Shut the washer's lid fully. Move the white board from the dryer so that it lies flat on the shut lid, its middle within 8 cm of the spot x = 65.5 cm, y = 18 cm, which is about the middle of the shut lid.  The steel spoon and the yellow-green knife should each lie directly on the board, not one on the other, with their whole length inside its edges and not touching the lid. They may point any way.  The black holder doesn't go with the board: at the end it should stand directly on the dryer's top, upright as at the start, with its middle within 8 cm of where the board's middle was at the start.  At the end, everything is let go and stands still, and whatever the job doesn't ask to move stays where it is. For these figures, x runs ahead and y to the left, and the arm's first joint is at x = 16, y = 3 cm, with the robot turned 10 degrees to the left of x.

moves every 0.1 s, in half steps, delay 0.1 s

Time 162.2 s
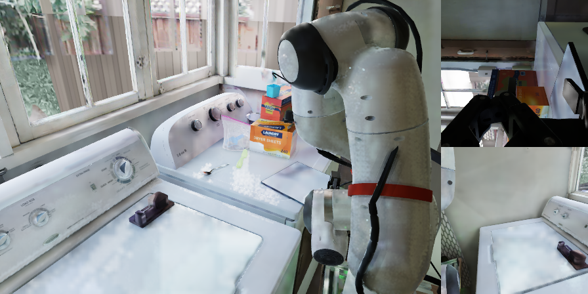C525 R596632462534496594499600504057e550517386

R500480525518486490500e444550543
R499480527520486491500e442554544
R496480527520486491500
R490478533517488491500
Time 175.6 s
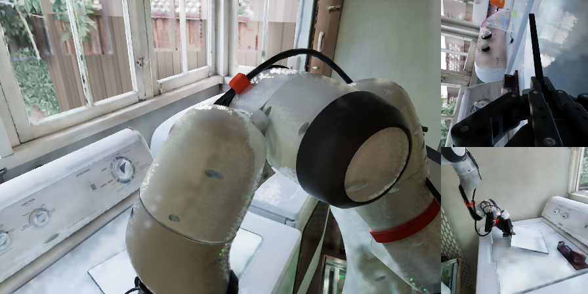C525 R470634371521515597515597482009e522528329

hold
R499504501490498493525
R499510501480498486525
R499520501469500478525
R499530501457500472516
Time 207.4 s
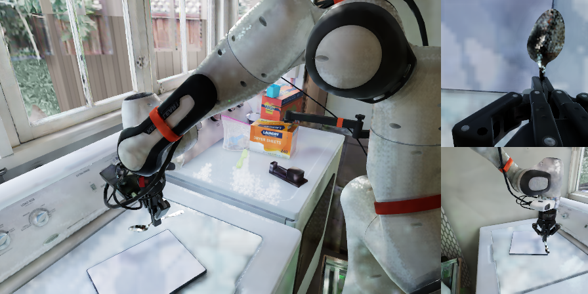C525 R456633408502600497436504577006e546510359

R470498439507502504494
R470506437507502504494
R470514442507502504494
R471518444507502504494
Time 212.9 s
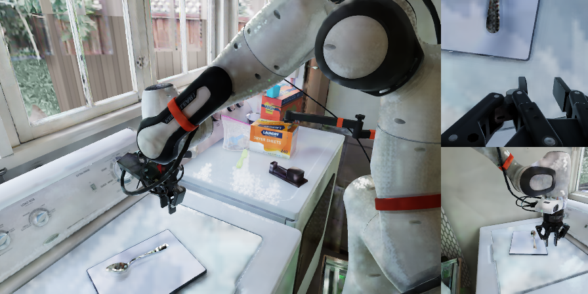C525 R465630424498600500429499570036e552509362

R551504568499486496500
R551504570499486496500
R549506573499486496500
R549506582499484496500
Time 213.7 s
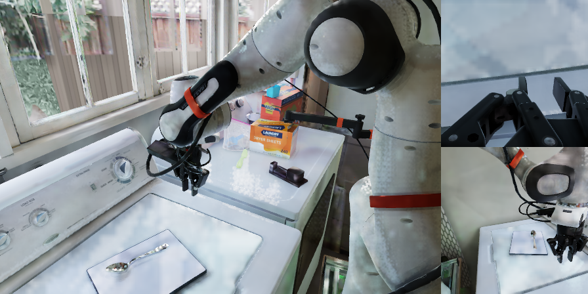C525 R478630445498600501422498563036e552509366

R539508575497488494500
R540508576497486494500
R541506578497486494500
R544506586497484494500
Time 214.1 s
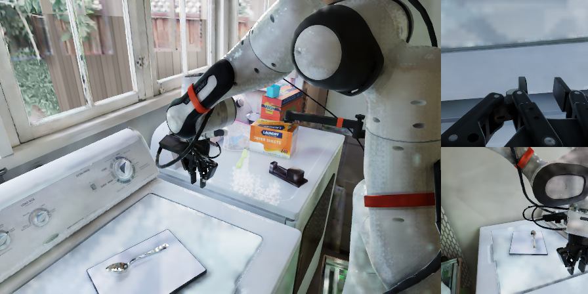C525 R484630456498600501419497559036e549511369

R537506573497488494500
R540506576496486493500
R540508579496486493500
R543508587497484494500
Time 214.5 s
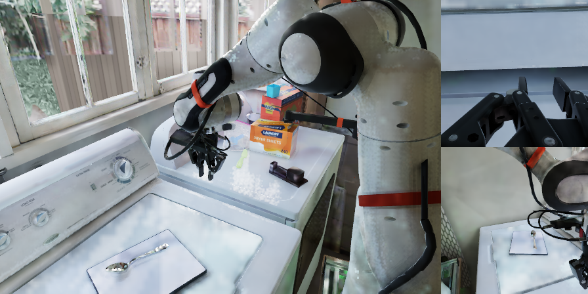C525 R490630466498600501417498555036e546513372

R539508575497486494500
R540510576496486496500
R540508579494486494500
R543508587494484494500
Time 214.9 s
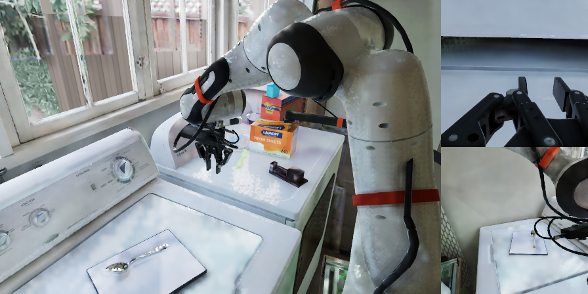C525 R496630477498600502414497552036e543516377

R534508573496486496500
R534510576496486496500
R534512576496486496500
R537512585496484496500
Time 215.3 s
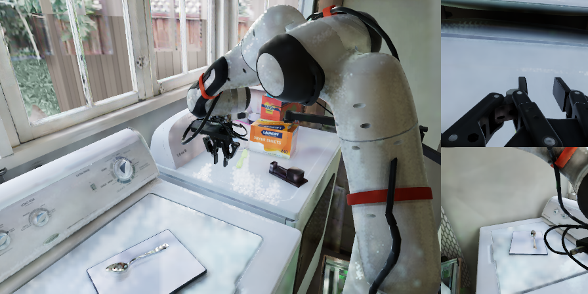C525 R502630488499600502412498548036e541519382

R532512573494486497500
R534512576494486497500
R534512579494484497500
R537512587494484497500
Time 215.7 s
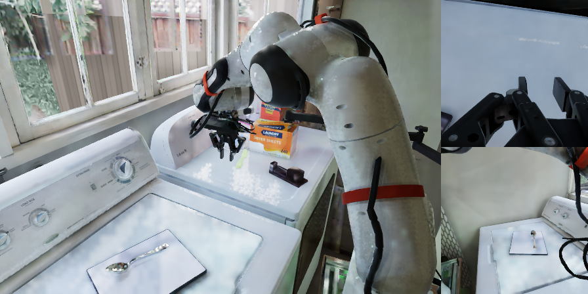C525 R508630499499600502410498544036e539523388

R532512573494486497500
R533514578494486497500
R533514580494484497500
R536514586494484497500
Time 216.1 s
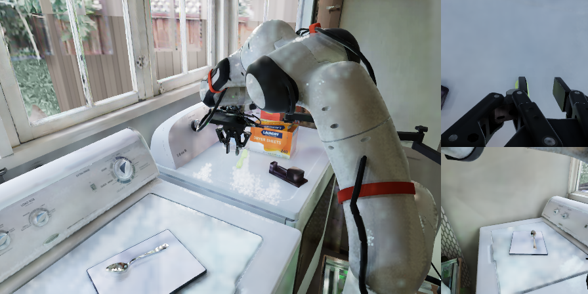C525 R514630509499600502408498540036e539528396

R530514575494484497500
R527516569494486497500
R522516561494486497500
R517514554496488499500
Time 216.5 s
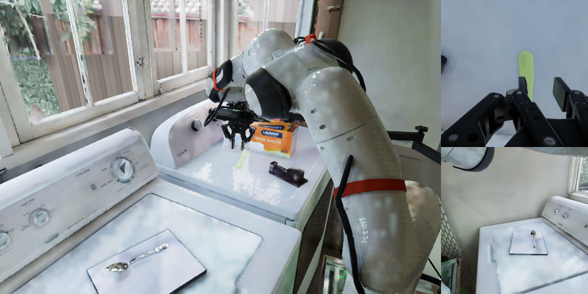C525 R520631519500600502407499536036e539534402

R516514547496488499500
R514514540496490499500
R511512531496490499500
R507512527494490500500
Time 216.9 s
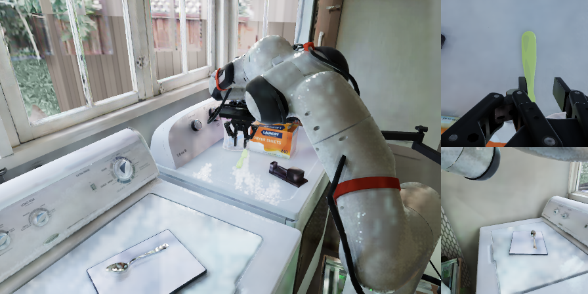C525 R522631525500600502406499534036e540538407

R507512524494492500500
R507512524494492500500
R509512523494492500500
R507512518496492499500
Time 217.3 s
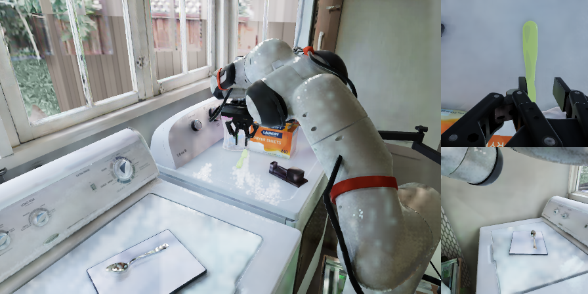C525 R523631528500600502406499533036e541541409

R504512513496492499500
R501514507494492500500
R500512503493494499500
R500512503494494500500
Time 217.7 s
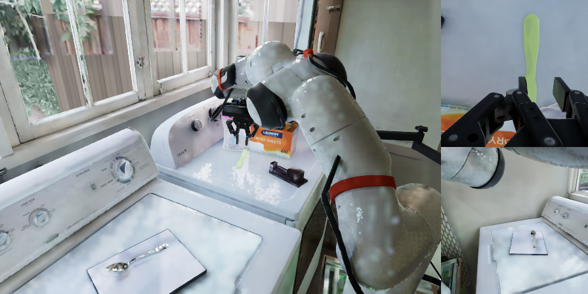C525 R524631529500600502405499532036e541542411

R500512503494494500500
R500512503496494499500
R500508503
R500504503
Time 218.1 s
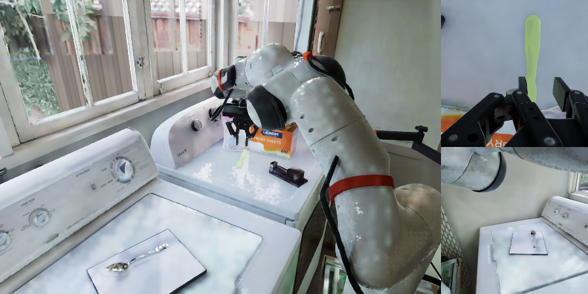C525 R524632529500600500405500530036e541544412

hold
hold
hold
hold
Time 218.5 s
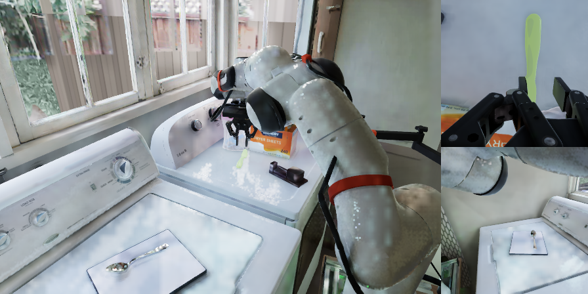C525 R524633530501600500404501529036e541545412

hold
R503498497
R501498496
R501498496
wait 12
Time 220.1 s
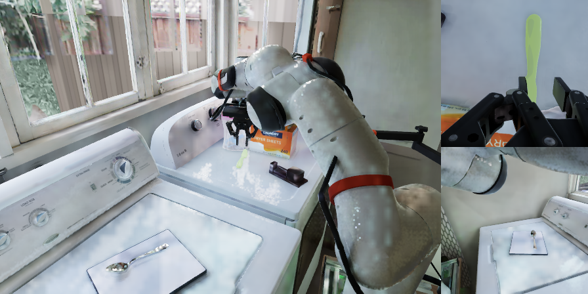C525 R524632529500600499404501529036e542544412

hold
hold
hold
R503500503
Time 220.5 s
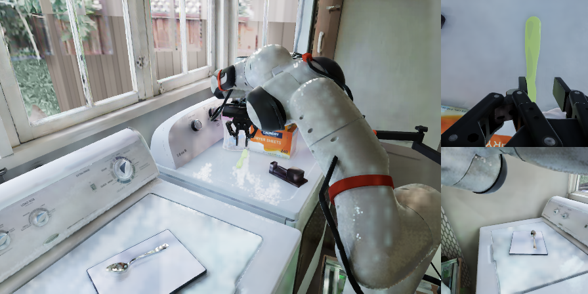C525 R524632529500600499404501529036e541544412

R503500503
R503524503501500501506
R503548500501500501506
R501568501503500500505
R497574503
R494570506
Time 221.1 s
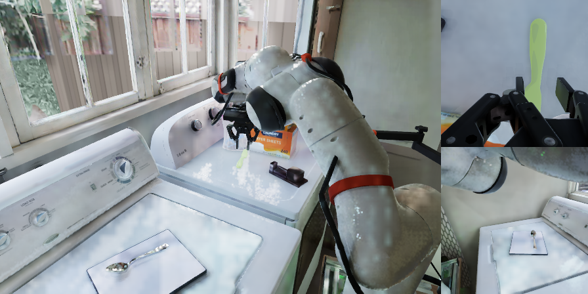C525 R525638527501600499405501530042e541545412

R493556510
R493546513
R493538516
R493534516
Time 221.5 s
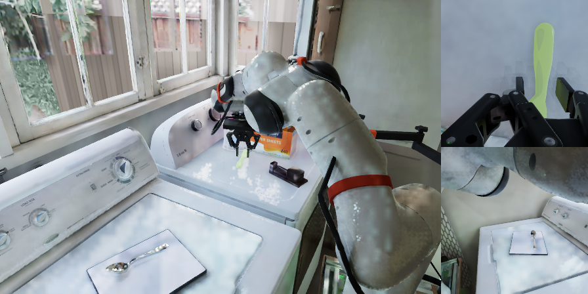C525 R525645527502600498405502530042e540546413

R493532516
R493532516
R493534516
R493534516
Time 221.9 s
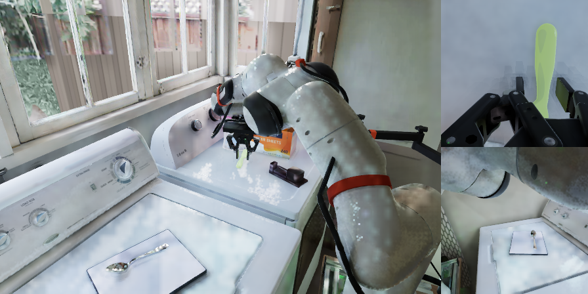C525 R525648527502600499405502530042e539547413

R494528517
R494522517
R494516517
R494514517
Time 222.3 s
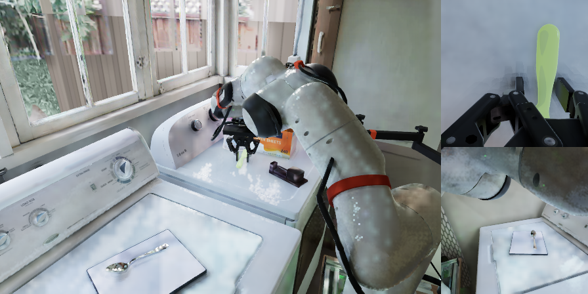C525 R525650527502600499405502530042e539548413

R494514517
R494512514
R496512513
R499512510
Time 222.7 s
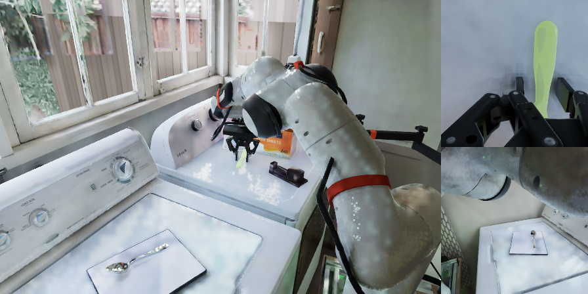C525 R524650528500600500404500529042e539548413

R497510509
R499510507
R499510504
R500510503
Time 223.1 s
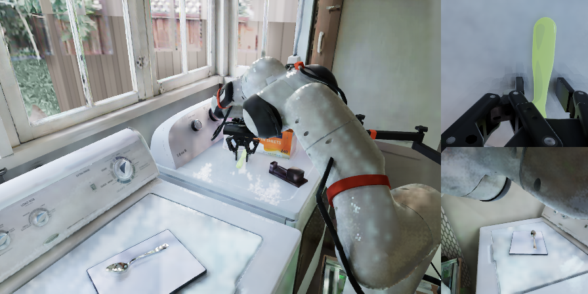C525 R524650529500600500404500529042e539549414

R500510500
R501510499
R501510499
R501510499
R501508499497500500460
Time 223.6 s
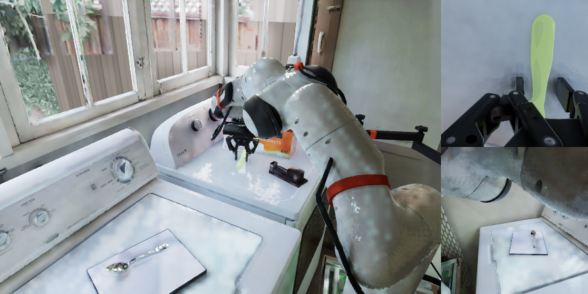C525 R524650529500600501404500529042e540549414

R501504496497500500460
R504504496499500499460
R504506493496500499470
R504502490496500499481
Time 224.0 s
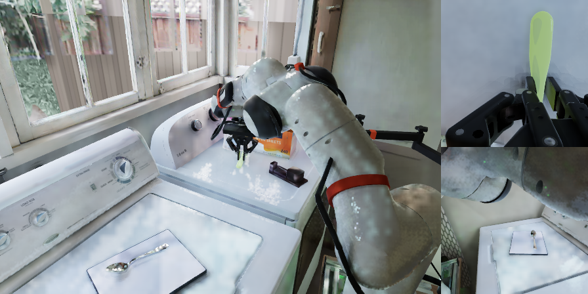C525 R524649530499600501404499529017e540549414

R503502489496500499484
R498468476496500499484
R496432462496500499484
R484400431496504499490
R475368400496508499490
R484380403494508497490
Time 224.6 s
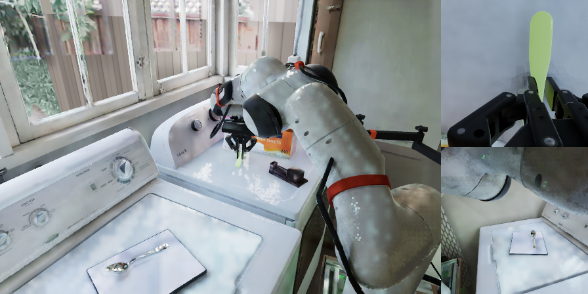C525 R521644528499600502404498529017e539546411

R484410386494512497490
R489448377494516497490
R492474369493520496490
R498482388496518496490
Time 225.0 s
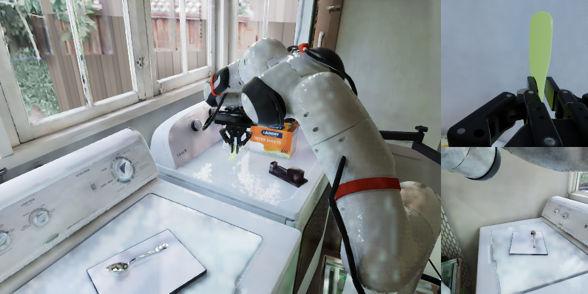C525 R515636517498600500406498534017e537536403

R492482388499518496490
R491480387500518497490
R489478380500520497490
R494476393499516499490
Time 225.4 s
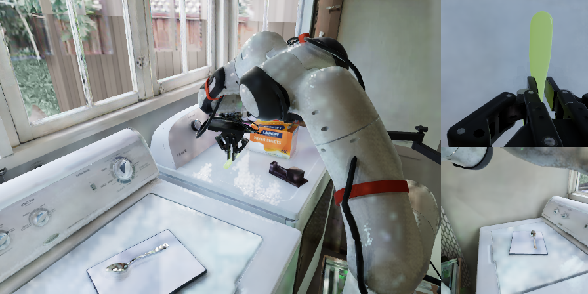C525 R511638505500600500409500541017e536530396

R494474390499516499490
R494474387500516500490
R489476380500518500490
R494476393500514500490
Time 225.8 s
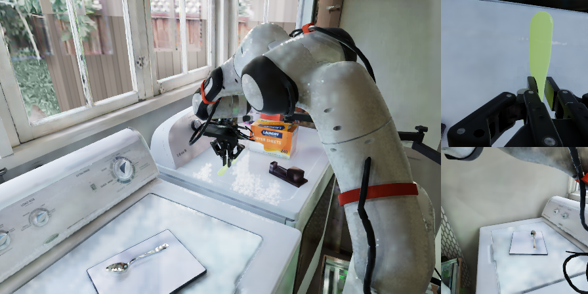C525 R506638494500600500412500547017e537525388

R491476390500514500490
R491476387500514500490
R489478380499514501490
R495478394499512501490
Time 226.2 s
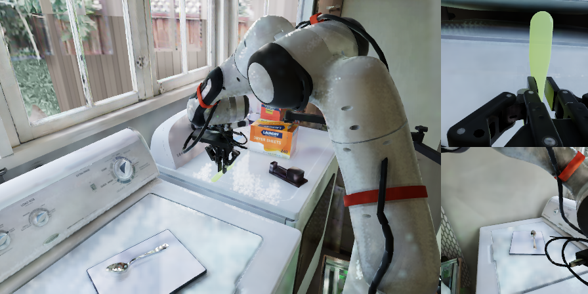C525 R501638483501600501415500552017e539520382

R492478391499512501490
R492478388499512501490
R488480381499514501490
R494480395499512501490
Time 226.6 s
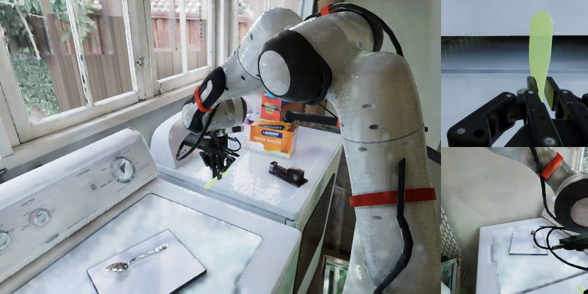C525 R497638472501600501417500556017e542516376

R492480391497510503490
R494482390497510503490
R489482383497512503490
R494484398499510501490
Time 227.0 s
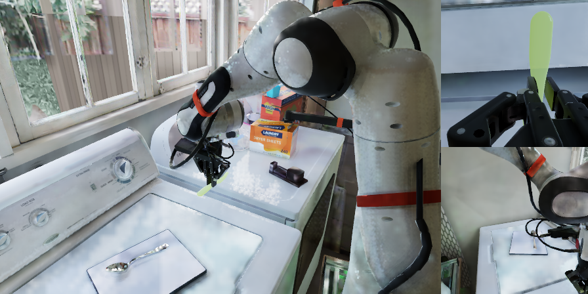C525 R492637460501600501420501560017e546513371

R491484393499510501490
R488484390497510503490
R485486381497510503490
R489486397497508503490
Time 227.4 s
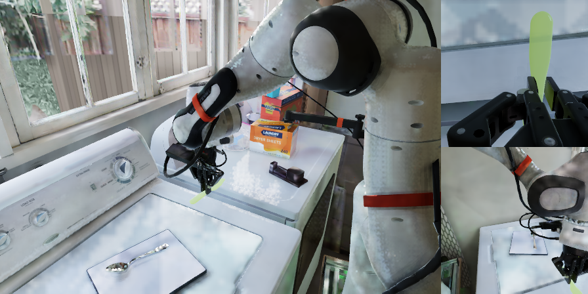C525 R488636449502600501423501564017e550510368

R491486395497508503490
R489486394497508503490
R487488386497508503490
R492488400500506503490
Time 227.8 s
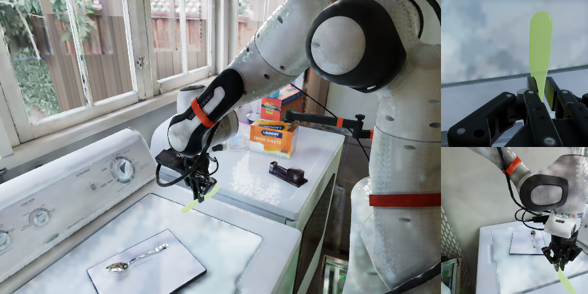C525 R483636437501600500425501567017e554509365

R491488398500508503490
R491488395500508503490
R488488390499508501490
R494488404499506501490
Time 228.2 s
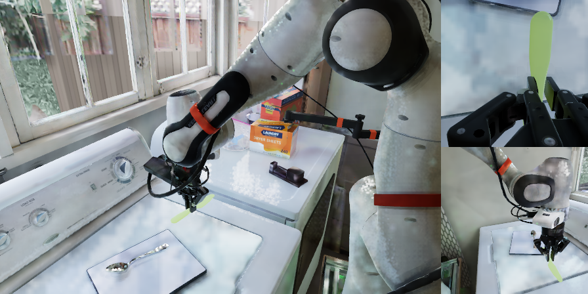C525 R477636426501600501428500569016e556508363

R494488404499506501490
R495488402499508501490
R491488395499508501490
R497488410499506501490
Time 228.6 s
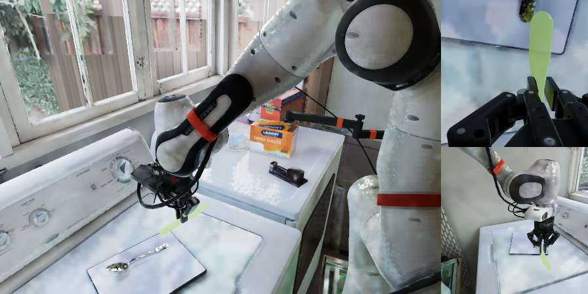C525 R472636414501600500430501571017e558507361

R495488408499506501490
R497488407500506500490
R492488400500508500490
R499488412500506500490
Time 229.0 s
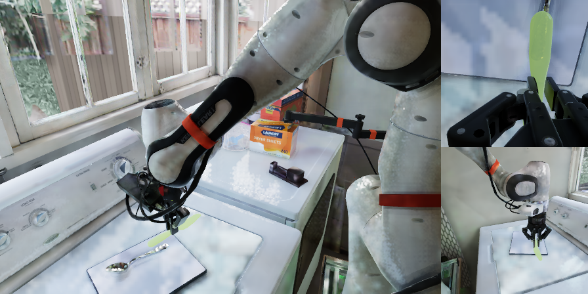C525 R467635403500600500432501573016e558507359

R498488411500506500490
R498488411500508500490
R495486402500508500490
R500486418500506500490
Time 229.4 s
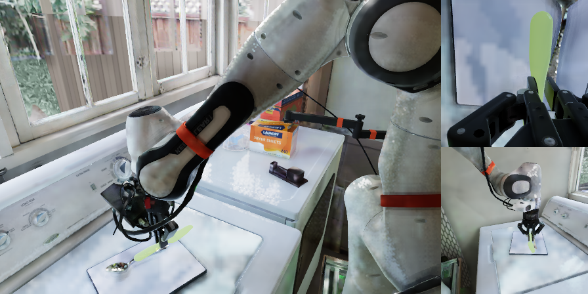C525 R462635391500600500434501575017e557507358

R498494417500506500490
R498500422500508500490
R495504425500508500490
R497508435500508500490
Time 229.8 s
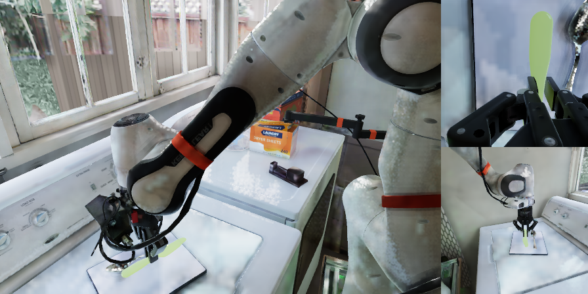C525 R458636380500600500436500576016e556507356

R503518452
R508524469
R511528480
R513526484
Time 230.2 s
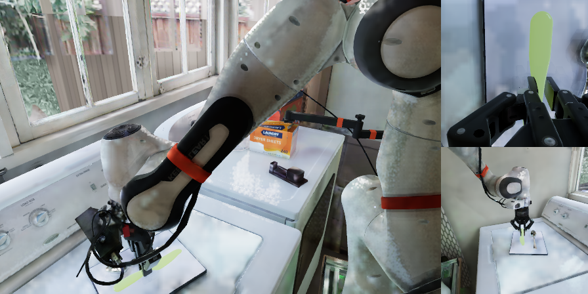C525 R457639375500600501436500577017e553507355

R514522483
R515518482
R514514480
R515514479
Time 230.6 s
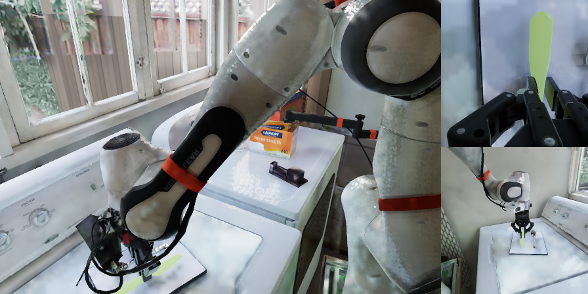C525 R456643375501600501437500578017e550508354

R517510480
R518504482
R518500484
R518496484
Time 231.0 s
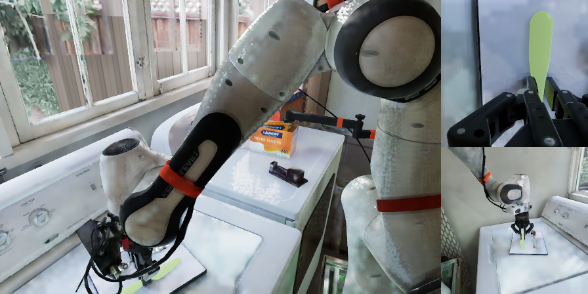C525 R456645375501600501437500578017e548509354

R518494484
R518494484
R518494484
R518494487
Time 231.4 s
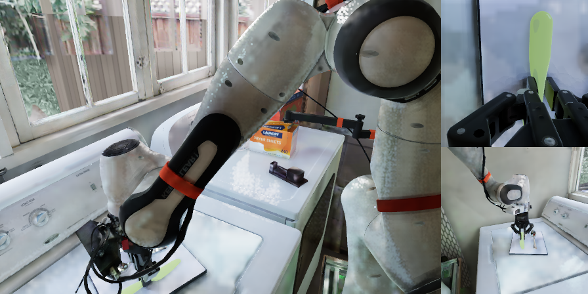C525 R456645374501600500437500578017e549509354

R516494493
R510494499
R503494503
R499494504
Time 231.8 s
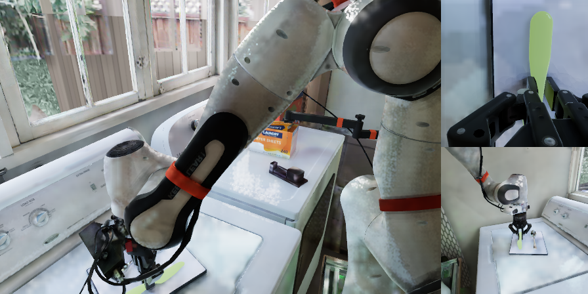C525 R459645372501600499438501578017e551508354

R497498503
R496500501
hold
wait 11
R497502503500500500526
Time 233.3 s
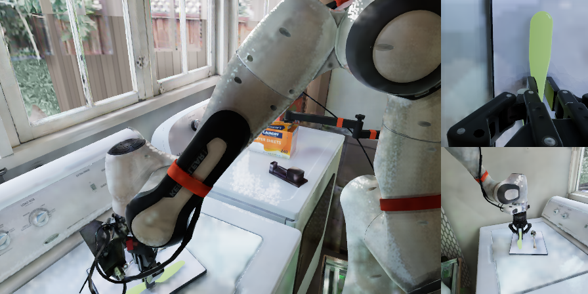C525 R458644372500600499438501578017e551508354

R499500501500500500526
R499500501500500500526
R499500501500500500517
R500500500500500500508
